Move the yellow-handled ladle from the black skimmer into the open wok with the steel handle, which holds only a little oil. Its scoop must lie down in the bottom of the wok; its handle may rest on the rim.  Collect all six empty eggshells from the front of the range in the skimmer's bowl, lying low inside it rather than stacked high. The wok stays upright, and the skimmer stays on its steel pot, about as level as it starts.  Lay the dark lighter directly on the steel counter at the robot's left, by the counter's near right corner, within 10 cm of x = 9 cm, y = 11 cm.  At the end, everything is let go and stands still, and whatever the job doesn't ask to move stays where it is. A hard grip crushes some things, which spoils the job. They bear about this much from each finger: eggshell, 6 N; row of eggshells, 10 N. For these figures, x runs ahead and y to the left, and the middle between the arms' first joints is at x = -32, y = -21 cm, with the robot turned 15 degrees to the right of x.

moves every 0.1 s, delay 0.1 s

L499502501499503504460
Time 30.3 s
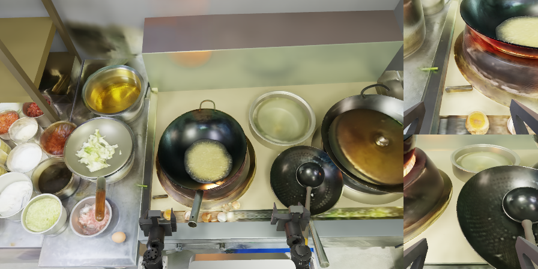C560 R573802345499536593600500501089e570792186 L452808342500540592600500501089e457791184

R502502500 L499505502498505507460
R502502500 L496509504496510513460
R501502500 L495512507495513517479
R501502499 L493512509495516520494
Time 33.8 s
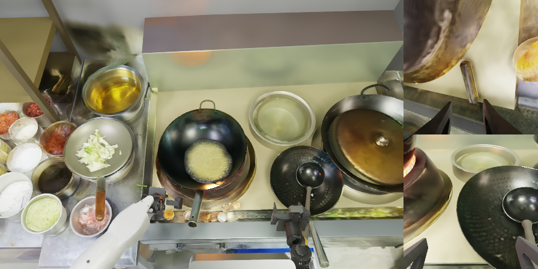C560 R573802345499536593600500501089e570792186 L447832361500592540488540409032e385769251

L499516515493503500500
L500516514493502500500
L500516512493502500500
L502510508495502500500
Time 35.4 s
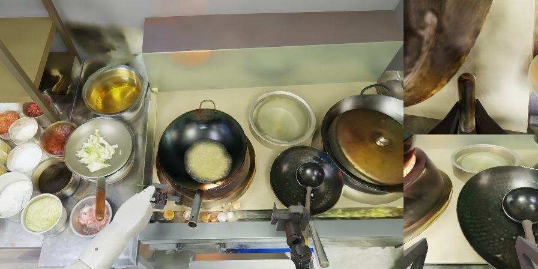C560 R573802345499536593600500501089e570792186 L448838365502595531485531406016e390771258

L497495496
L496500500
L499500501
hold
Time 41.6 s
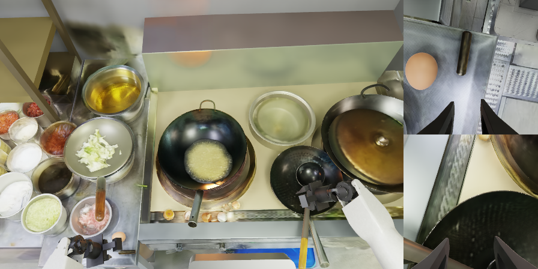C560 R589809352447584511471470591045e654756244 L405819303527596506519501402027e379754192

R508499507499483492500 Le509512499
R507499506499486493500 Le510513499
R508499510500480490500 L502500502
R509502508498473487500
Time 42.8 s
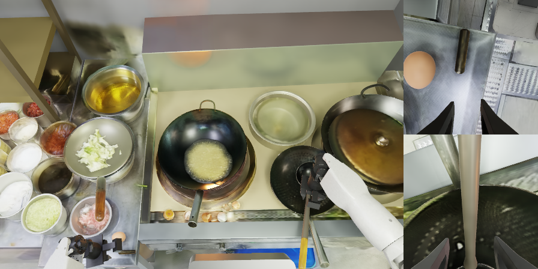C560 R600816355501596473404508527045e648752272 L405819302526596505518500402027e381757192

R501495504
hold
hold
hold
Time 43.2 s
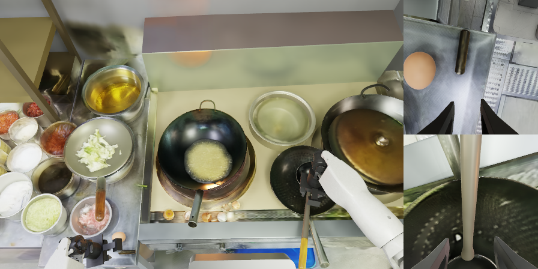C560 R600815357502597475404509525045e648751274 L405819302527596505518500402027e381757192

R503508501500501500500
R505516502500503500500
R505526501e500497504
R503532499e500496506
R504525501
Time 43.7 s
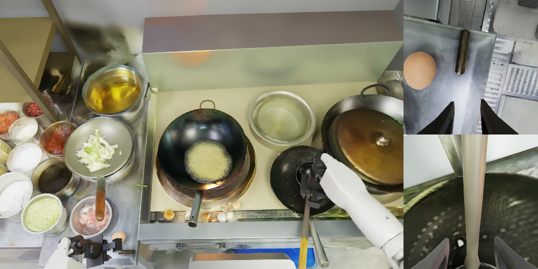C560 R602823356502597474404509527045e648751274 L405819302527596505518500402027e381757192

R505515507
R500508506501501500487
R497506501500501501487e503488509
R496503500500500501462e506483510
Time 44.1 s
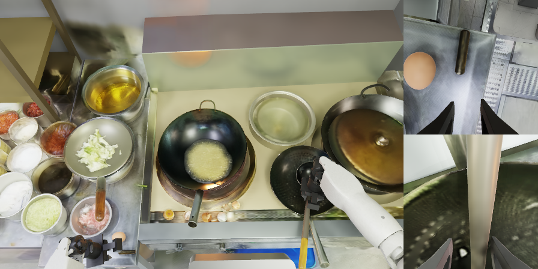C560 R604830357502597474404509528035e647751275 L405819302527596505518500402027e381757192

R501498503500500500469e506484509
R505492508501501500478
R504492507501501500478
R501493504501501500478
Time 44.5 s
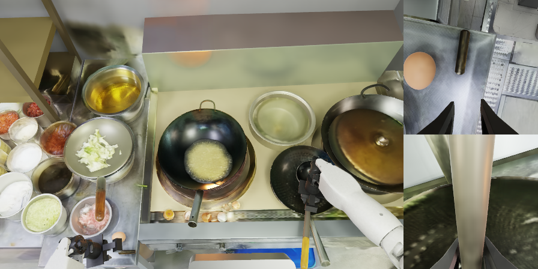C560 R603832356502596473404510527023e648747278 L405819302527596505518500402027e381757192

R500493503e505487505
R500492502e506485506
R501487506
R501485507
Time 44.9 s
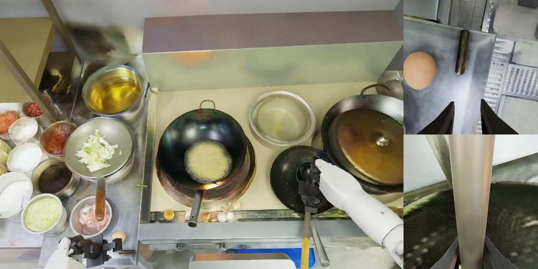C560 R603831355502596472404510527023e649744279 L405819302527596505518500402027e381757192

R501487505
R500492502
R500496502e503492503
R500497502e502493503
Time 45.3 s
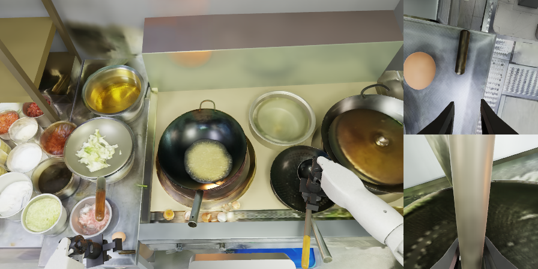C560 R603828356502596473404510527023e650743279 L405819302527596505518500402027e381757192

R500494506
R501495505
R501496503
R500498501
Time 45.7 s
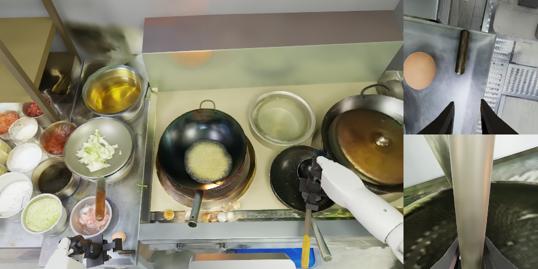C560 R603827356502596474404509527023e651741280 L405819302527596505518500402027e381757192

hold
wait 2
R496489502501502500490
R493478504501504501490
R481463512502509501490
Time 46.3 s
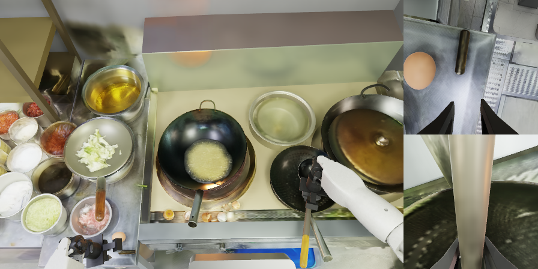C560 R602825356501596473405509529023e651740280 L405819302527596505518500402027e381757192

R471454520503513500490
R457455525504514501490e492487523
R449459526504514501490e487489529
R442462527504515501490
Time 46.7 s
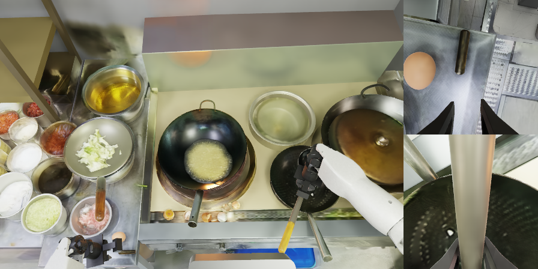C560 R592809363497597477413508548023e650736285 L405819302527596505518500402027e381757192

R439464527504514501490
R440468527504514501490
R441472525504514500490
R440474524504514500490e471492535
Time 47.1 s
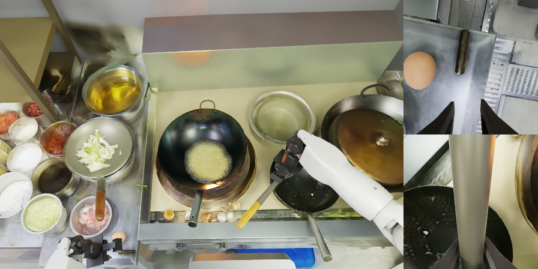C560 R570796373492598484426505567023e641735297 L405819302527596505518500402027e381757192

R439474525504514500490e469489536
R438470529505515501490
R436470529505514501490
R435476526504513501490
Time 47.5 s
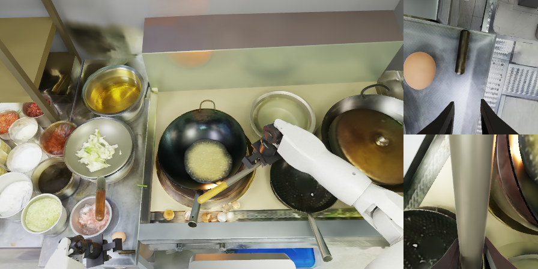C560 R548787382490599490444502583023e629733309 L405819302527596505518500402027e381757192

R434481524504513501490e456490534
R434485523503513501490e454489532
R435483525504514501490
R433489526503515504490
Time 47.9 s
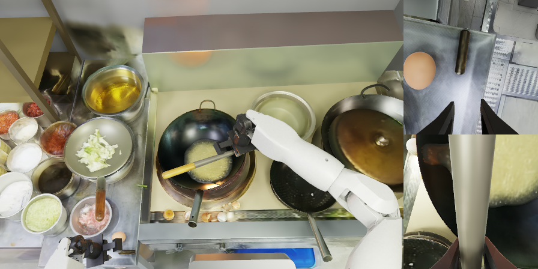C560 R524781391488599497463499593023e612731321 L405819302527596505518500402027e381757192

R432497525503514505490
R433512521501514508490
R435522519500515510490
R440535516498516512490
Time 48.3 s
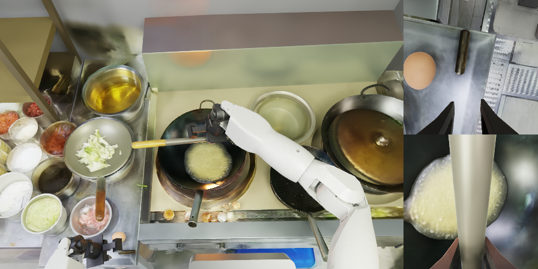C560 R499779402479598506485491598023e591734327 L405819302527596505518500402027e381757192

R445545514498517512490
R448551511498518512490
R450554508498518511490
R457553500497518509490
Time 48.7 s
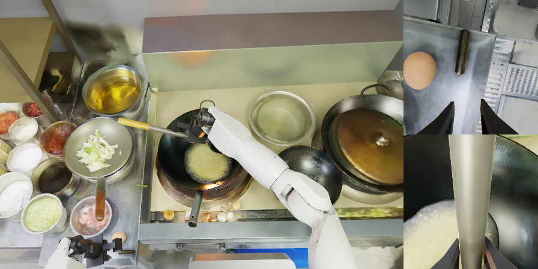C560 R481795411466593514514490599023e572748324 L405819302527596505518500402027e381757192

R462549496497518506490
R472536493498513503490
R481525493499509501490
R488510494499503502490
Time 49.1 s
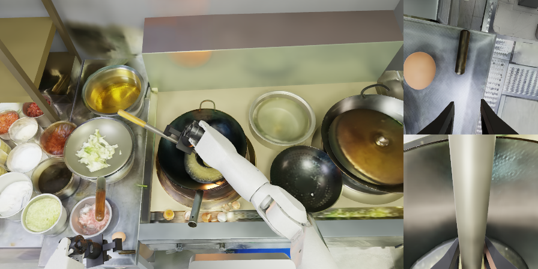C560 R470812412464591521537493593023e557759316 L405819302527596505518500402027e381757192

R494503499
R496500500501500501528
R497500500501500500528
R496500499500499500523
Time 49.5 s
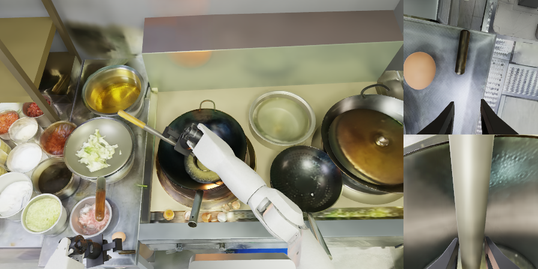C560 R469813412463591522540494592036e555761315 L405819302527596505518500402027e381757192

R497503498500499500505
R497503498
R498504496
R498503497
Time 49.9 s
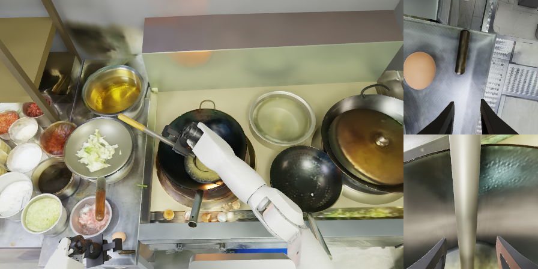C560 R468812412463590522539494592050e555760315 L405819302527596505518500402027e381757192

R499502499
R499502499
hold
hold
hold
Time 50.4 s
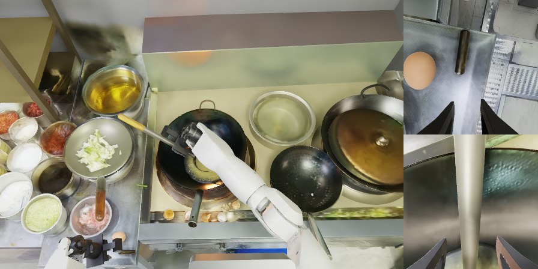C560 R467812412463590522539494592050e556761315 L405819302527596505518500402027e381757192

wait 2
R506491498501498503500
R512481495503495506500
R528473486505493509500
R547471482506494511500
R558474472506498509500e575525472
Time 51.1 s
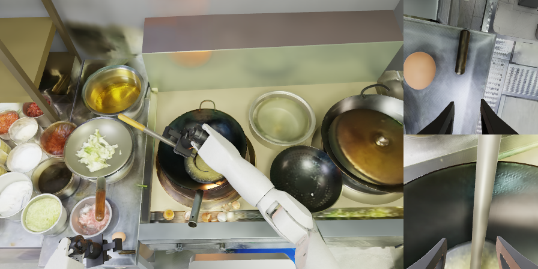C560 R470803407452585523532492594050e566764312 L405819302527596505518500402027e381757192

R562476463505501507500e575526464
R559478456504503504500e569525459
R558479453504505503500e564522456
R550484458503505501500e554515461
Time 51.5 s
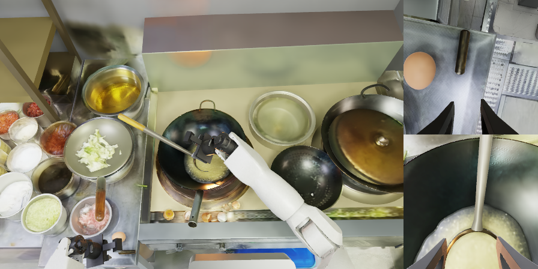C560 R488794396445579529533489594050e589771303 L405819302527596505518500402027e381757192

R542490465502505500500e563491479
R539491466501506499500
R548484464502507498500e592436502
R563474458503511497500e597434490
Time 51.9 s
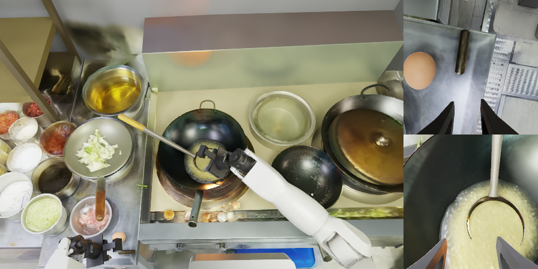C560 R499793382445578531538489592050e609769295 L405819302527596505518500402027e381757192

R576476449503513496500e600432477
R582493437500515494500e596438464
R583507425498515492500e590447452
R577532426495515491500e575460449
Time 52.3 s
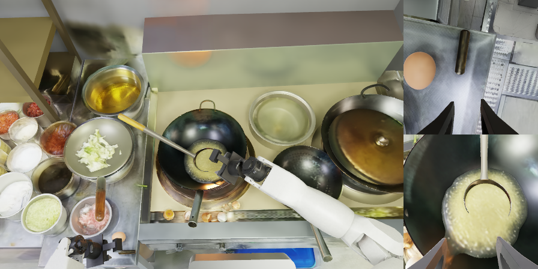C560 R511786375449577539545485588050e628757293 L405819302527596505518500402027e381757192

R570552431494515491500e560472450
R557569442492513491500e540486458
R541581453491510492500e521499469
R519574471491504494500
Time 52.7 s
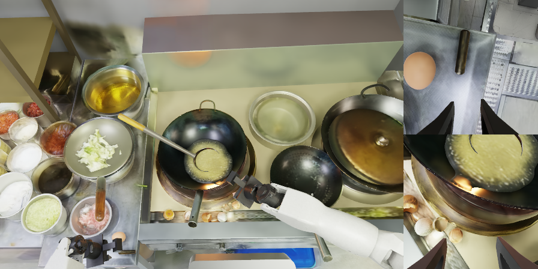C560 R530805356463583541556485581050e643751282 L405819302527596505518500402027e381757192

R503557490495503497500
R496535501499502499500
R497530496498501499500
R499518495e497499505
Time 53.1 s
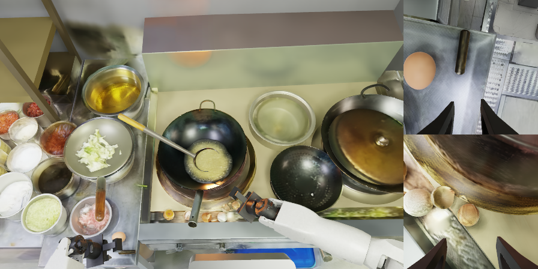C560 R533826351469588537559488580050e642755278 L405819302527596505518500402027e381757192

R500506498e500495506
R501496504
R501491509
R501495505
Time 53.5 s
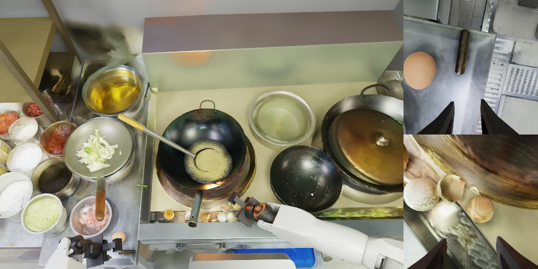C560 R533831348469589534559490580050e641756279 L405819302527596505518500402027e381757192

R500498502
hold
hold
R499505505500501501500
R498511509
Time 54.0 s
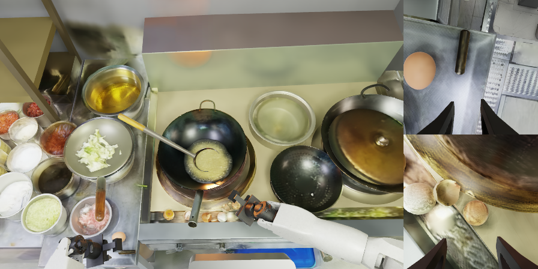C560 R533830349469588535559489580050e641756279 L405819302527596505518500402027e381757192

R495518512
R489521510e487503515
R486519509e487502517
R488512512
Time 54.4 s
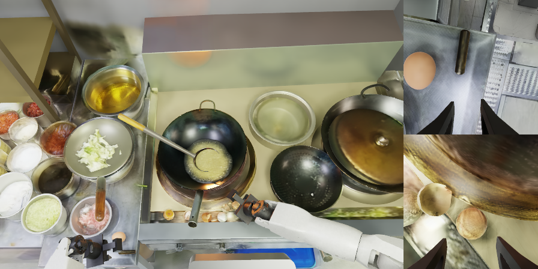C560 R531838352469588535560490580050e638757282 L405819302527596505518500402027e381757192

R492505512501501501495
R496503506501501501495
R498503501500500501495e499495508
R499503501500500500495e499492510
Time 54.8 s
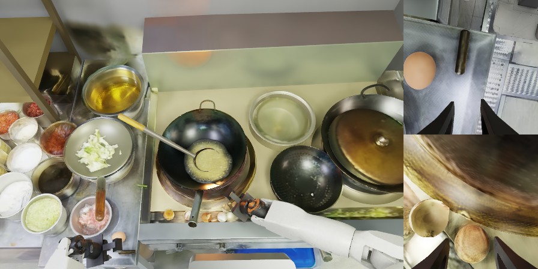C560 R529841355468588536560489579044e635758285 L405819302527596505518500402027e381757192

R500500504500500499495
R498497506501500500495
R498498504500500501495
R498500501500500501495
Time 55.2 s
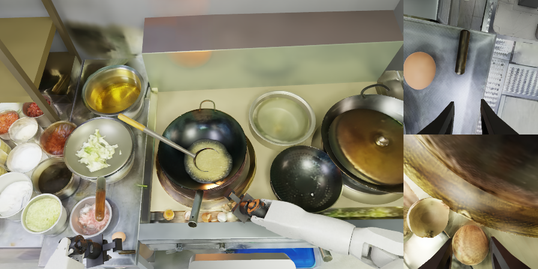C560 R529841355469588536560489579037e635756287 L405819302527596505518500402027e381757192

hold
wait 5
R502497498
R504494496e505491503
R508486491e512486499
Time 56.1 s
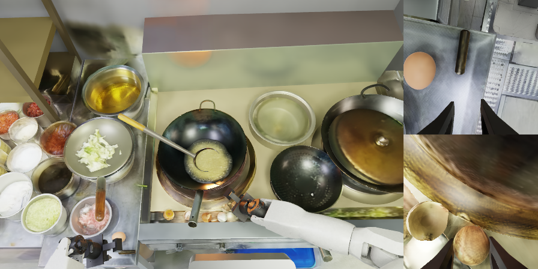C560 R528841355468588536560490579035e635755287 L405819302527596505518500402027e381757192

R514476492
R513482497
R510493502
R505500502
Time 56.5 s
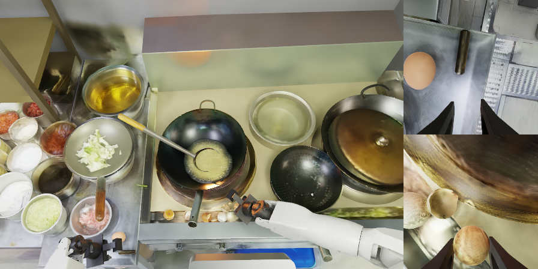C560 R531835352467587536560490580035e640751286 L405819302527596505518500402027e381757192

hold
hold
R509492502499496498500
R517485505499493496500
R533469515500487494500
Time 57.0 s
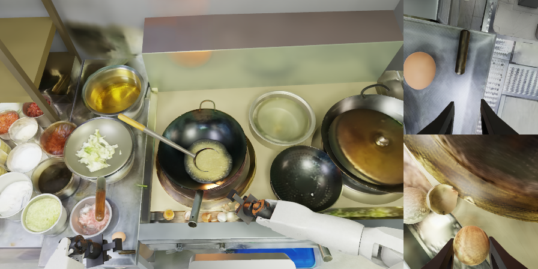C560 R532835351467589532556491582035e641749287 L405819302527596505518500402027e381757192

R546460522500483493500
R554454525500481492500e527449501
R557451526500478491500e525450498
R561455526499477490500e522455496
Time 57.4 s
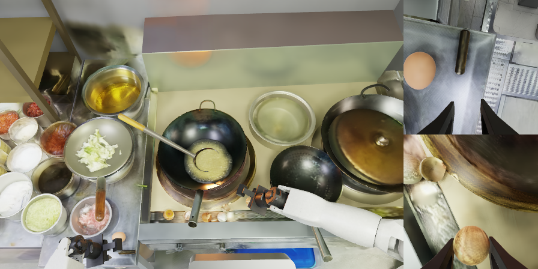C560 R545824355467592523535490593034e647736289 L405819302527596505518500402027e381757192

R563459528499477490500e518461495
R568477529499475489500e512472496
R572492530498473488500e507482498
R571511529498474488500
